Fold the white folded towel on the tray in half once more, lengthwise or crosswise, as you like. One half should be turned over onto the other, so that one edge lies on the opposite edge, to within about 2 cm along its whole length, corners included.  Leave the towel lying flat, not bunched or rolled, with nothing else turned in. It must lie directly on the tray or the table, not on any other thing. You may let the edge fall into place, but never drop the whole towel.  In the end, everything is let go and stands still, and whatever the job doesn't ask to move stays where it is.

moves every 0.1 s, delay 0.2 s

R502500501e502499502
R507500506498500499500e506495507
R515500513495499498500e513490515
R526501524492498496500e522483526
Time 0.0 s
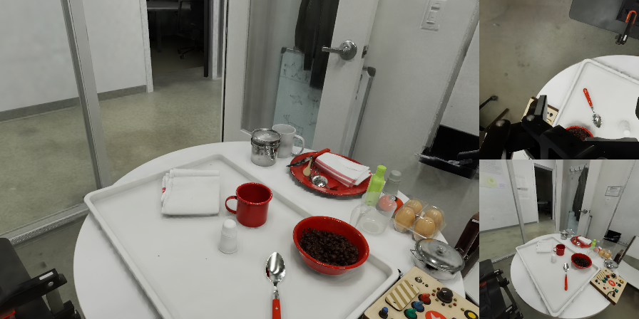C530 R500502300513597482413520546084e387447254

R537502535489497495500e533477537
R547507546487496494500e544474549
R554515558486495494500e555473559
R559525570485493494500e565476567
R560537582486491495500e573482573
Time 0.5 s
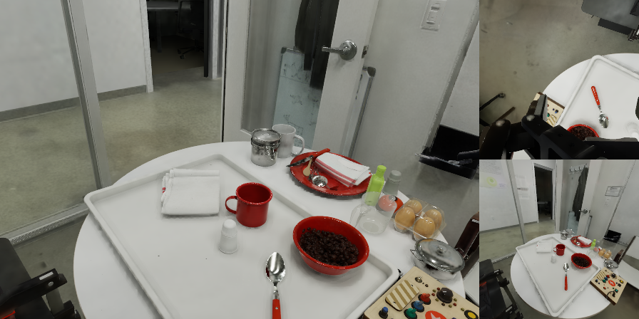C530 R507504310519595475412528539084e395442262

R558552594487488497500e581490577
R552567604490486499500e586500579
R543581612493485501500e589511579
R532561581496490501500e566513557
R523569584499489503500e566521555
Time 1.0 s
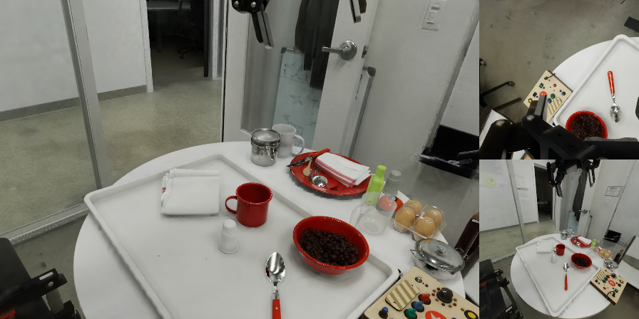C530 R523521343529589465409537520084e418437285

R512578591502487504500e566530553
R499593606505486506500e571540555
R498573580505490505500e556534541
R489581582507491508500e557542541
R482583583510492510500e557549539
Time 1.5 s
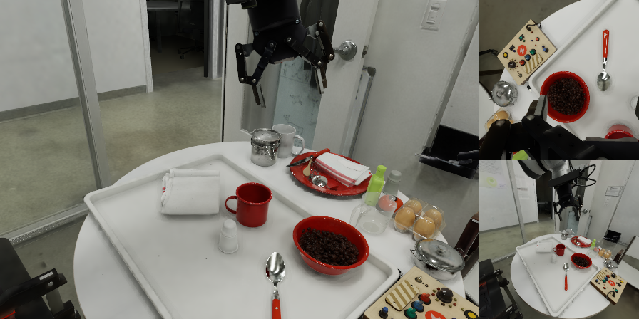C530 R524556379528591470405530501084e443447308

R470589591512492512500e558557538
R460592592514494514500e557564537
R455587587514496515500e553567533
R457575578514498514500e546565527
R463561567514500513500e538560521
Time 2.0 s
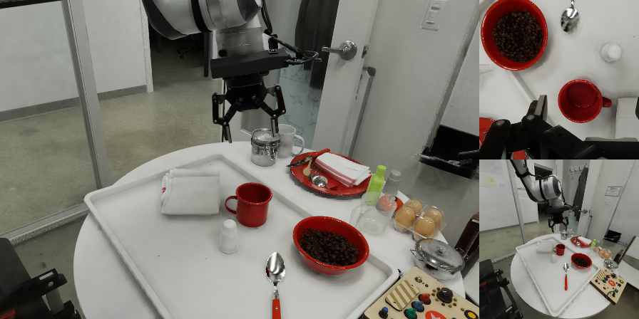C530 R511584406518597483402517493084e459462320

R470546556513502511500e530551515
R478532543510502509500e522541509
R488519530507502506500e515529505
R497508520505502503500e509517502
R503502512504502501500
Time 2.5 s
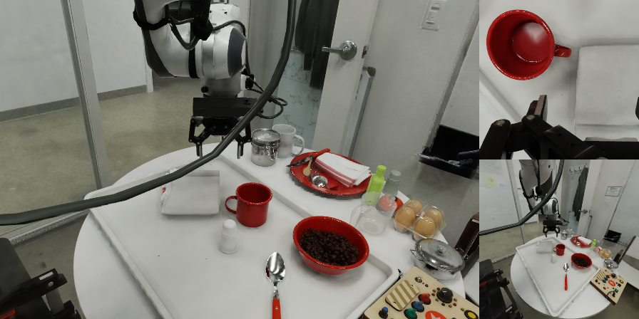C530 R494607426501600497400500493084e471480328

R505498508503502499500
R504497506
R503498505
R503498504
R502499503
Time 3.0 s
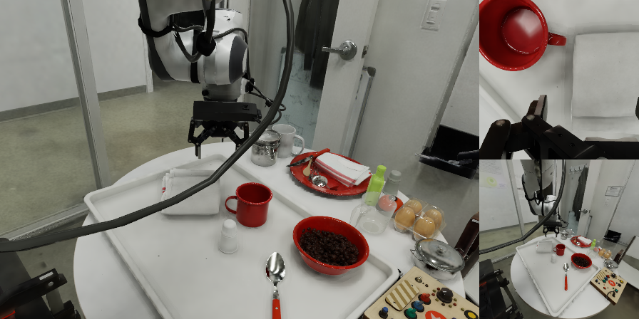C530 R494607429499600499400499494084e473483328

R502499502
hold
hold
hold
hold
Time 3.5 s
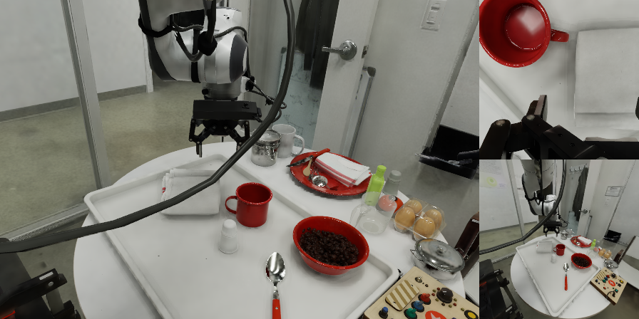C530 R495607430500600500400500495084e473484329

R499515506500500501460
R498528511500500501460
R498535515499500500460
R497543517499500500460
R499548518499500499466
R500544517499500499475
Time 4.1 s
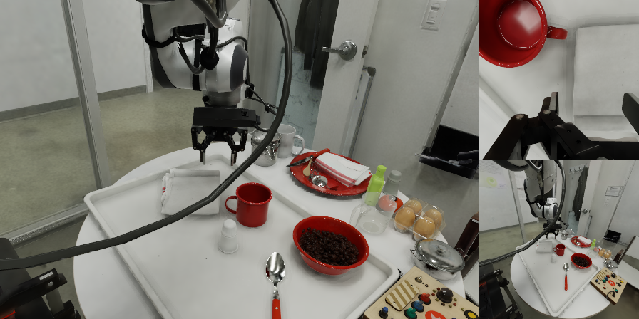C530 R494613431499600500400499495059e474488330

R502541514499500498484
R504535512500500498494
R505529509
R506519507
R505516505
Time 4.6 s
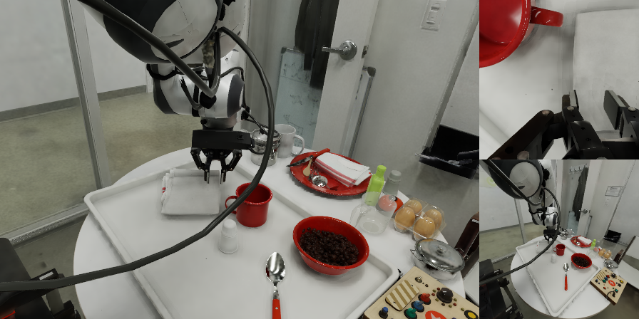C530 R492628435497600500400497495029e474501336

R505513504
R504513503
R504512503
R503510502
R504510502
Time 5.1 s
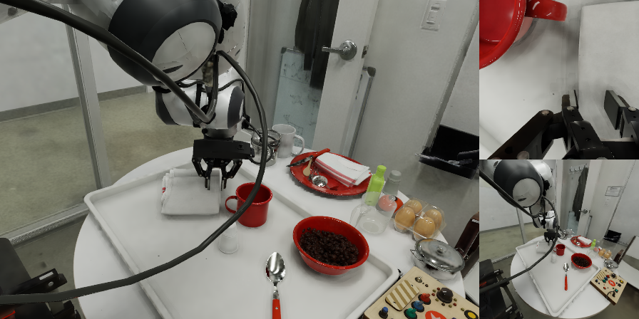C530 R492634436497600501400497496030e474506338

R503510502
R503511501499499498500
R503510501499499498500
R503510500499499498500
R503509500499499498500
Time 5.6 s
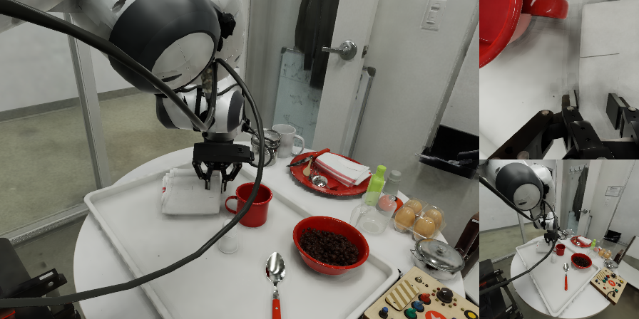C530 R492636437497600501400497496030e473508338

R502509500498498497500
R502508500498498497500
R502508499498498498500
R502507499
R501506498
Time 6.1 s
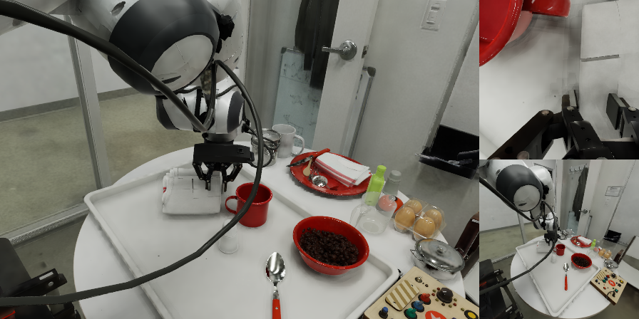C530 R493637437499600500400499496030e473508339

R501505498
R501505497
R500505497
R500505497
R500505497
R500505497
R500505497
R500505496
R500505496
R500505496499500500470
R500505496499500500470
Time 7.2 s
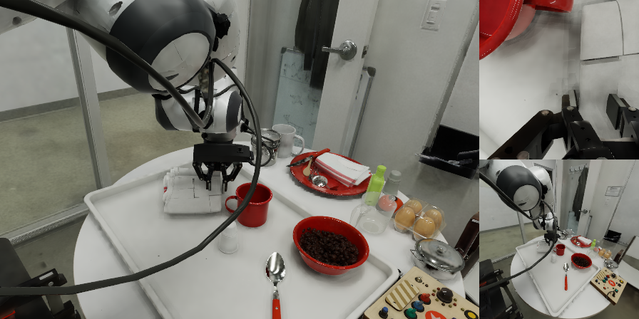C530 R493637438500600500400500495030e472509340

R500505496499500500472
R499506495499500501482
R495506495499500502491
R495506495499500502491
R495506495499500502491
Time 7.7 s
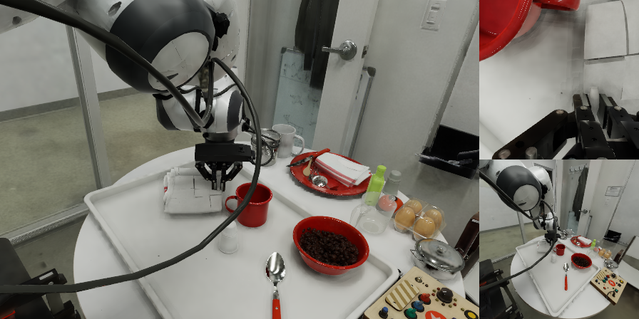C530 R494637438501600500400501496009e471507341

R495506495
R495506495
R495506495
R495506495
R496492495500500497491
R496478495501500492491
R496466495502500485491
R495454493502500480491
R493448490502500476491
R492445487502501474491
R490447484502501474491
R488451482503502474491
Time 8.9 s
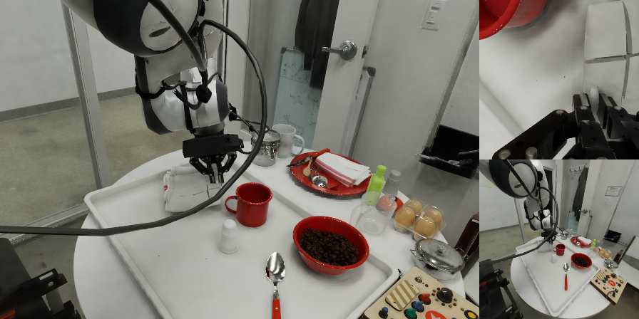C530 R493629441523597505403523495009e465499344

R485458481503502474491
R483464480504502474491
R480472480504502474491
R479477479503502474491
R477479480503503473491
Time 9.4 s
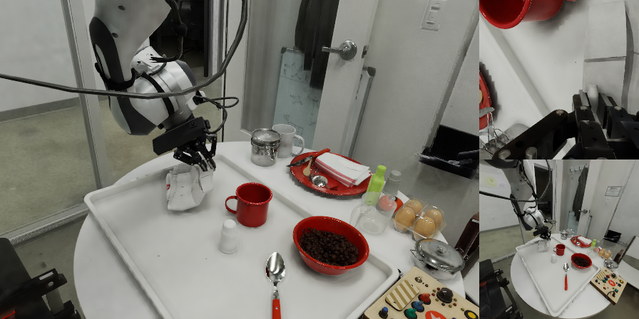C530 R487620440553584510416554496009e449487349

R476481481504503473491
R474486483504502473491
R473492483504502473491
R472501484504502474491
R471509486505501475491
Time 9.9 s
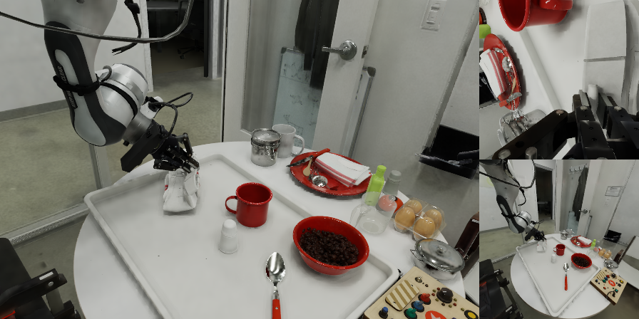C530 R477619437577562513437578500009e432487355

R476511489504501482491
R482510493503501488491
R488507496502501494491
R490507496501502497491
R495506496
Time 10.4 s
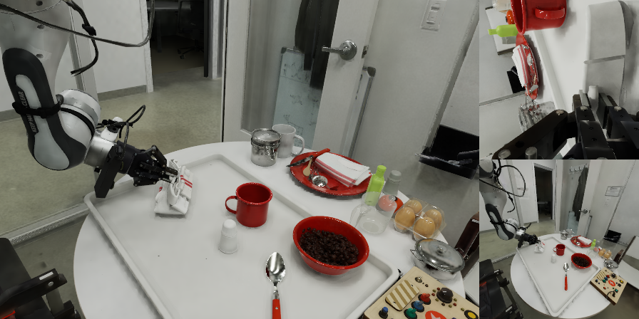C530 R466624433589544515456590503009e420494360

R492506495
R490507494
R488508493
R489508492
R488509492499502503491
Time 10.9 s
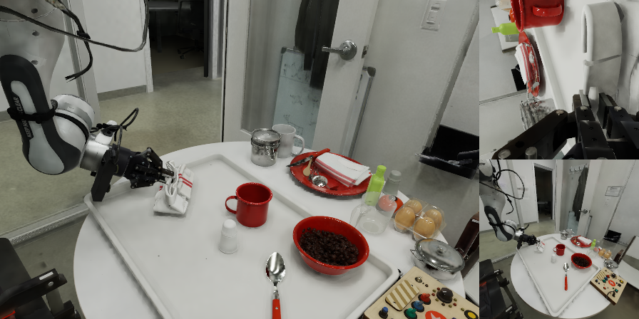C530 R464625434590541516458590504009e418496361

R487510491499502504491
R485512491499502505491
R484513490498502506491
R484514490498503506491
R486513489498503505491
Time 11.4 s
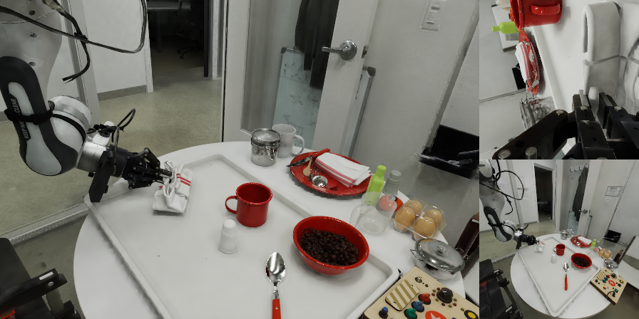C530 R463625434590541517458590504009e417497361

R489513489498503505491
R491512489498503505491
R493512488498503504491
R494511488498503504491
R496511489498503504491
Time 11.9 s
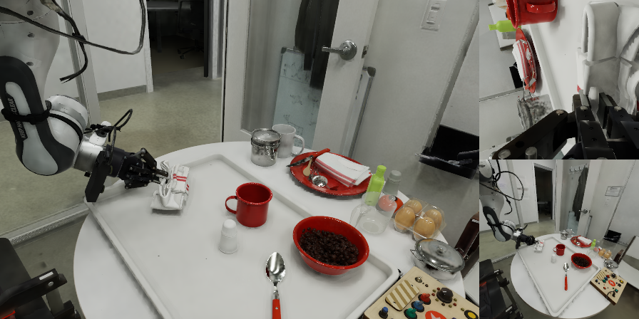C530 R460626434589543517456590504009e417497361

R498510489498503503491
R499508490498503503491
R501504493499502502491
R502502495499502502491
R501502495
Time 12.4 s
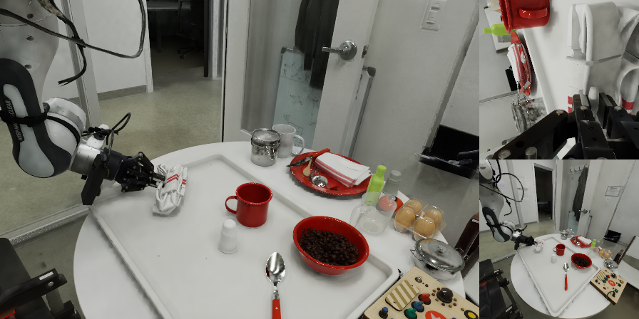C530 R459628433588544516455589503009e417498361

R501502495
R500502495
R500502495
R500502495
R499502495
R499502495
R499502495
R499502495
R500498494
R501494493499501500491
R503491493499501499491
R506488492499501498491
R505488492
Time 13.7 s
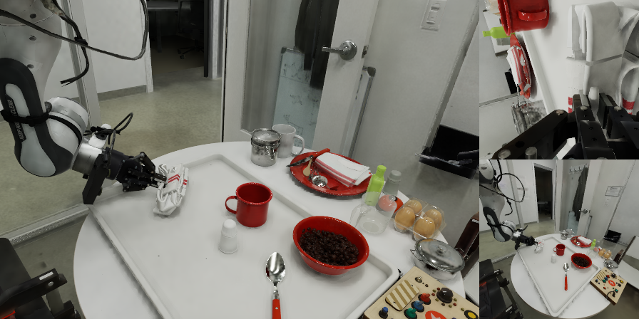C530 R460628433588545514454589504009e418497361

R505488493
R504489493
R503489493
R503489493
R502489493
R502489494
R501489496
R500490498
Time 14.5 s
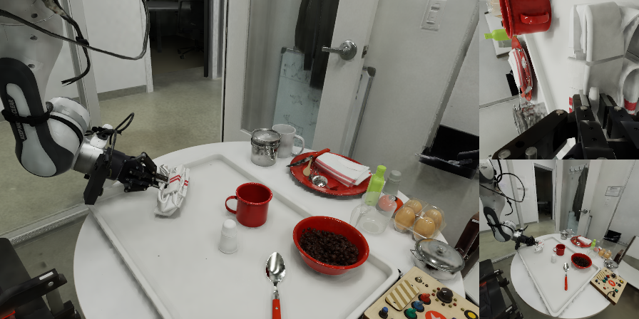C530 R461628431589544513455589504009e418497361

R499491501
R499493503
R499496503
R499498503
R499500502
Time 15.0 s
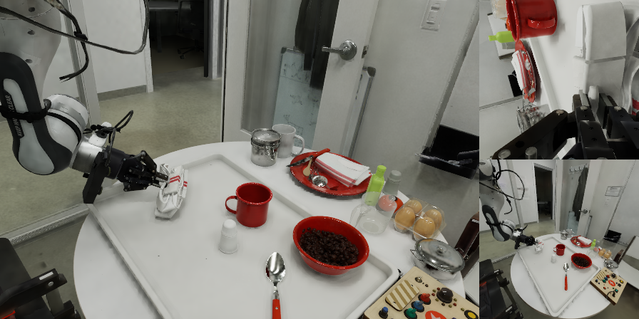C530 R461625430589544513455589504009e418495360

R500500502
R500501502
R500501502
R500501502
R500501502
R500501502
R500501502
R500501502
R500501502
R506500503
R511500504
R515500504
R514500504
R514502504
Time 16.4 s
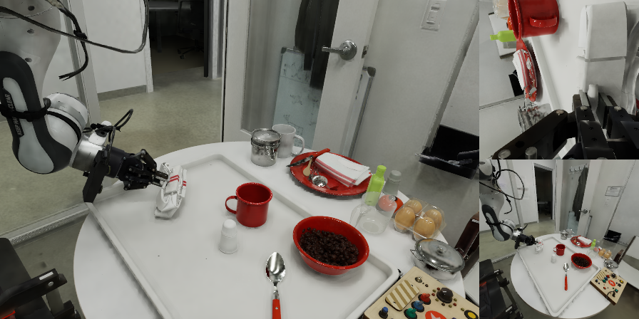C530 R462625430589543513456590504009e418495360

R513503505
R513504505
R514506505
R514507506
R512508506
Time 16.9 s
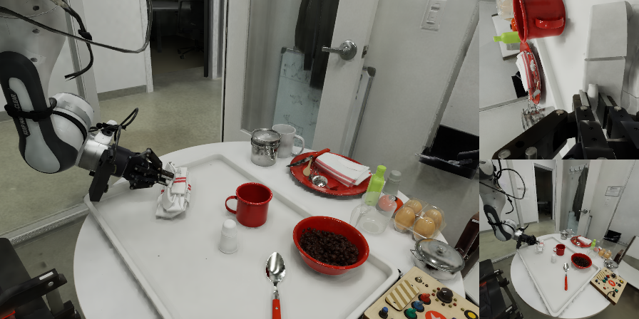C530 R466624430590542512457590504009e420495360

R509508505
R506509505
R504509505
R503510505
R503510505
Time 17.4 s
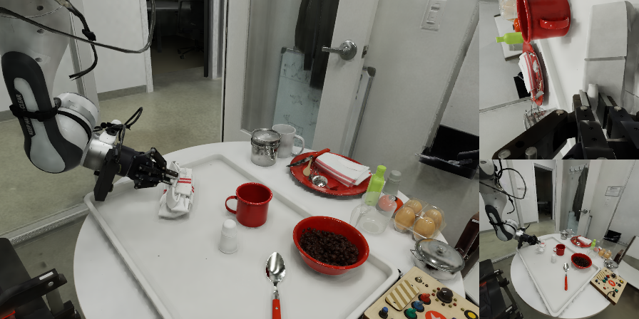C530 R468623431590542512458591504009e421495360

R503509504
R503507503
R502505502
R500503501
hold
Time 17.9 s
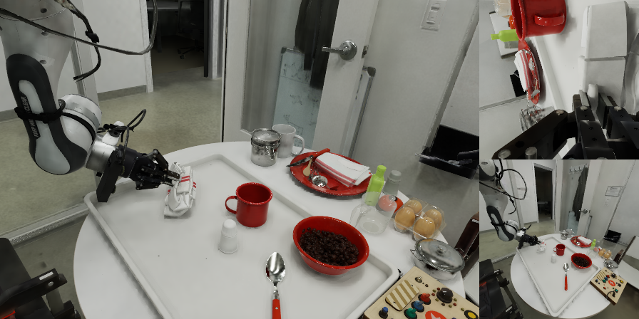C530 R469626432589543513456590504009e421496360

hold
hold
hold
hold
hold
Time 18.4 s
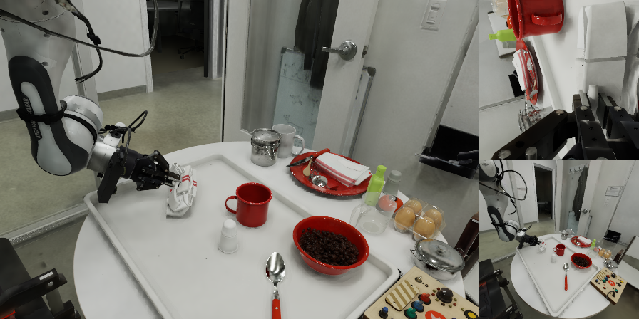C530 R469626432589544513456589504009e423495360

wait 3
R505491500499500505491
R510484501498500511491
R517481502497501516491
R523478499497502517491
R522479494497502516491
R513484490498502512491
R506490488498502509491
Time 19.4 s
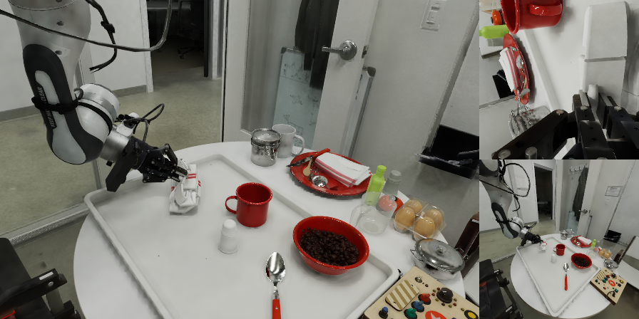C530 R474624436583555514445583502009e427492358

R501494488498502507491
R501496489498502507491
R503495490498502507491
R506494491498502507491
R508493492498502507491
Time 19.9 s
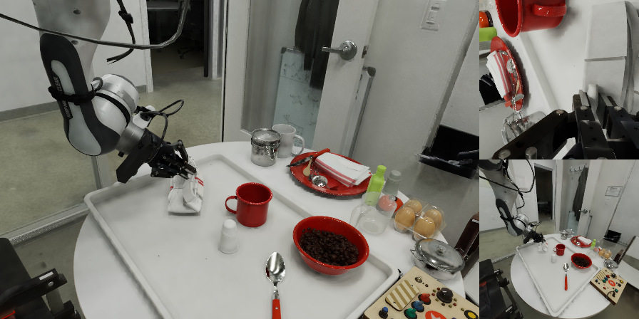C530 R478623436577563513436577501009e434488356

R506493493498502506491
R503493493499502504491
R500493494499502503491
R498493494
R497493494
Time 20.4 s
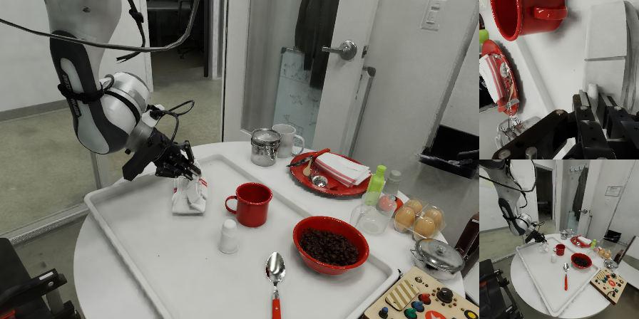C530 R481623435574567512433574500009e437488355

R498493494
R499493494
R500494494
R500496494
R499498496
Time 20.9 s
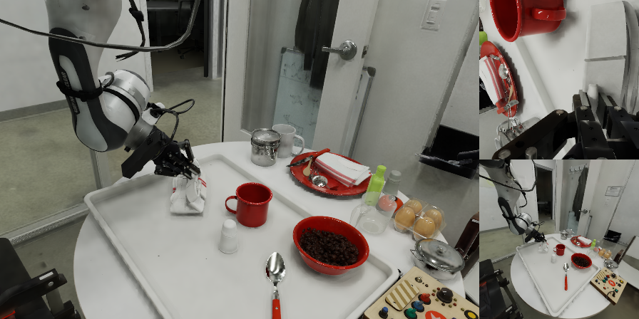C530 R480622435573568511432573500009e437487354

R499500497
hold
hold
hold
hold
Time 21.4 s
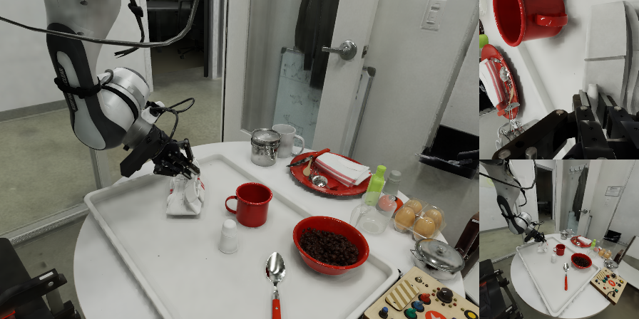C530 R480622433572568510431573500009e436486354

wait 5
R495502501501500493491
R490504500502500486491
R486508500503499479491
R483512500505499475491
R484515502505499477491
R487516504505499480491
R490515508504499487491
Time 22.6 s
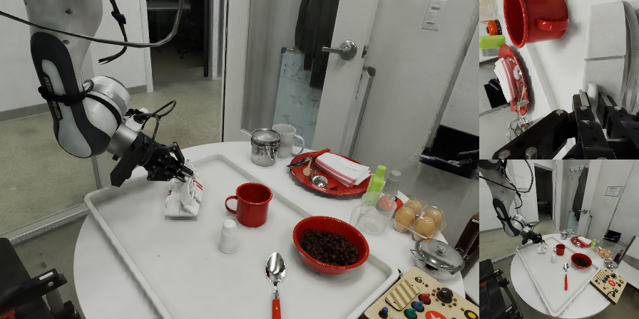C530 R475623430584554510446584501009e430489357

R491517507503498492491
R491516506503499495491
R491514505503499497491
R490514505503499498491
R492513505502499498491
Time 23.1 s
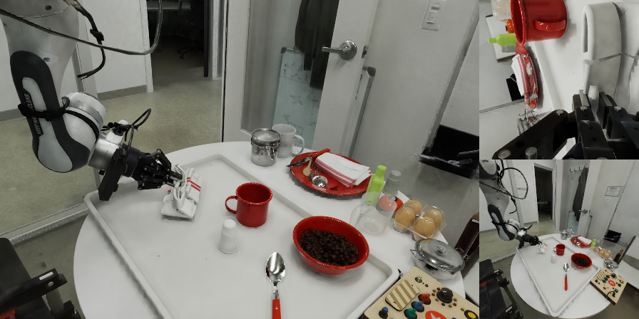C530 R470625430588545511454589502009e423494360

R491513505
R489514504502499500491
R487515503
R486516503
R488516502
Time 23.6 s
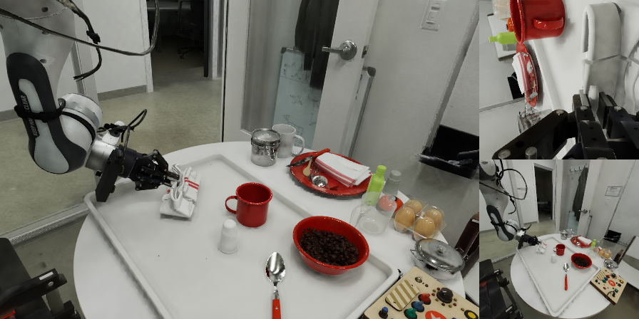C530 R468625431589544512455589502009e422495360

R491516501
R494515500
R497514500
R499511501
R501506502
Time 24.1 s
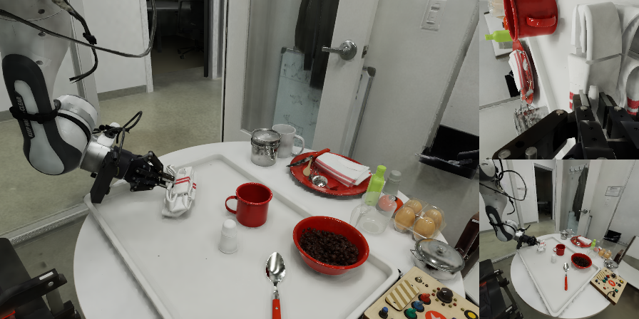C530 R465627431588545513454589503009e421496360

R501506502
R501505502
R501505501
R500505501
R500505501
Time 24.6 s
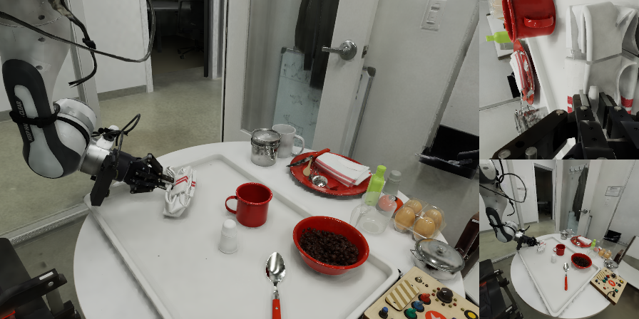C530 R465628431589544513455589504009e420498361

R500505501
R500505500
R500505500
R500505500
R500505500
R500505500
R496505499499499502491
R493505499499499503491
R491505498499499504491
R488506498499499504491
R485507497499499505491
R483508497499500505491
R485507497499500505491
R486507496499500505491
R488507496499500505491
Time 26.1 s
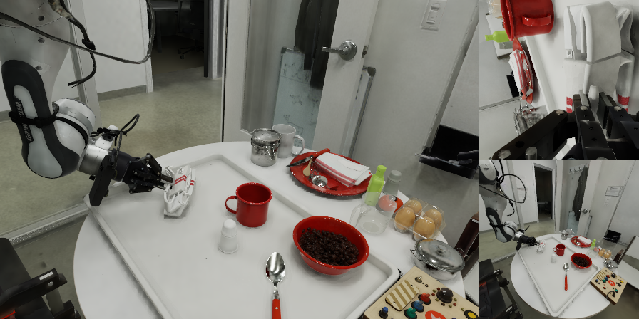C530 R463629432589544513455589504009e420498361

R489507496499500505491
R489507496499500505491
R490507496499500504491
R490507495499500504491
R490507495499500504491
R490507495499500504491
R491507495499500504491
R491507495499500504491
R491507495499500504491
R491507495499500504491
R491507495499500504491
R492507495499500504491
R492507495499500504491
R492507495499500504491
R492507495499500504491
R495502495498500505491
R498496496498500506491
R501492496498500506491
R505487497498500507491
R509483497498500507491
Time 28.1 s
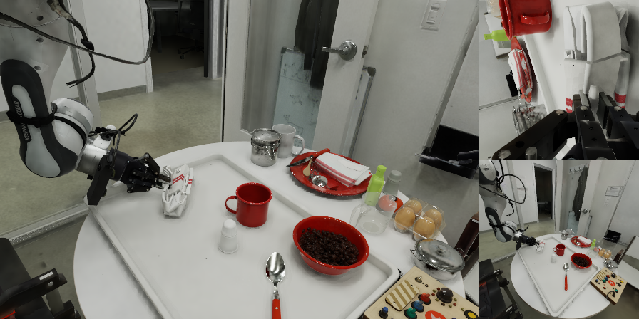C530 R462629432588545513454589504009e420498361

R512480496497500507491
R514477496497499505491
R515476496497499504491
R515476496497499503491
R516476497497498502491
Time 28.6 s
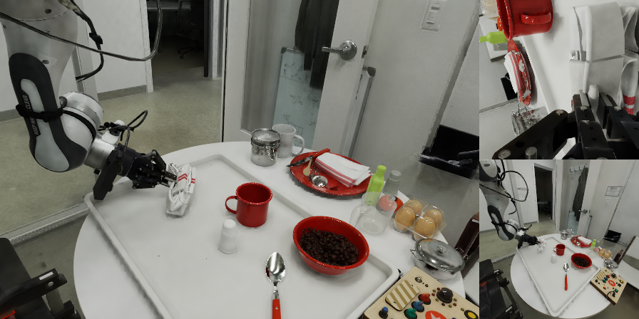C530 R467627433586549512450587505009e424495360

R518478498498498501491
R519480499498497501491
R517484499499497495491
R514487500499497490491
R503489499500497485491
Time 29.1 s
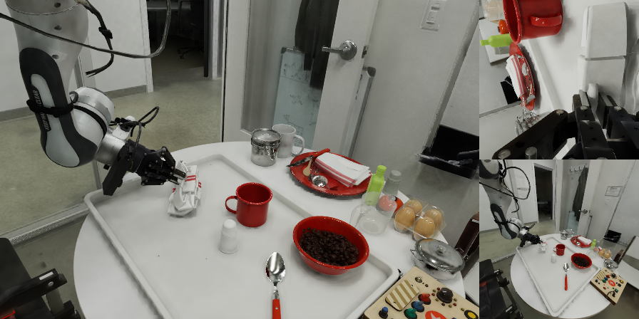C530 R473625433586549511450586505009e426495359

R493491499501497480491
R485492502503497482491
R484493505503497485491
R487491506503498489491
R495488507502499492491
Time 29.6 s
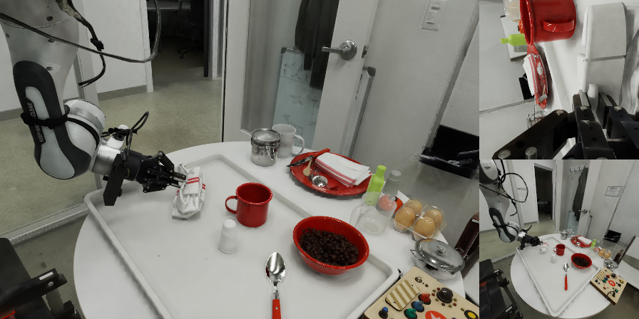C530 R471626430593535512464593504009e421499361

R499487507502499494491
R499487506502500495491
R497488505502500496491
R494489504501499496491
R494489503501499496491
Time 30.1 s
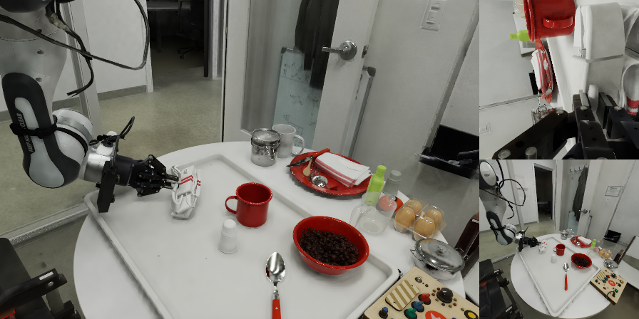C530 R468627431594531513469595505009e417503362

R496488503501500496491
R498487503501500497491
R500487503
R500487503
R501487503
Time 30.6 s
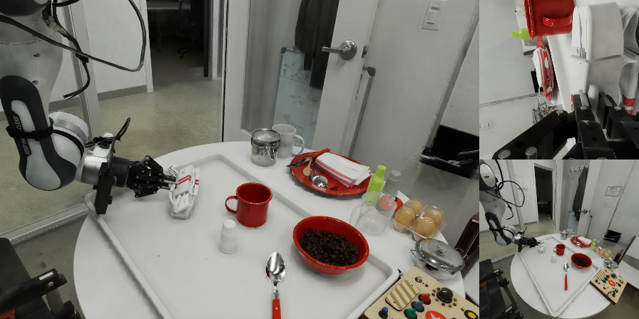C530 R467627431595529514470595505009e416504362

R500488503
R500490502
R500492500
R500494499
R500496498
